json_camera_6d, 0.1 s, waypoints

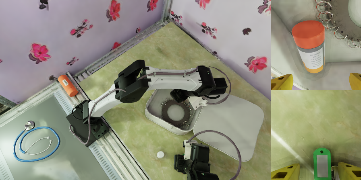R 215 309 762, 2 12 99, 100 8 -3, 45. L 213 -3 810, -8 0 100, -77 64 -6, 66. Camera 837, 0 -41 -91
{"right": {"position": [0.215, 0.309, 0.762], "rotation": [0.088, -0.989, 0.122, 0.996, 0.085, -0.029], "gripper": 0.045}, "left": {"position": [0.213, -0.003, 0.810], "rotation": [0.638, 0.769, 0.047, -0.766, 0.640, -0.061], "gripper": 0.066}}

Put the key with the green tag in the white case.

{"right": {"position": [0.215, 0.309, 0.762], "rotation": [0.091, -0.988, 0.128, 0.995, 0.086, -0.040], "gripper": 0.046}, "left": {"position": [0.213, -0.004, 0.812], "rotation": [0.640, 0.767, 0.048, -0.765, 0.642, -0.057], "gripper": 0.066}}
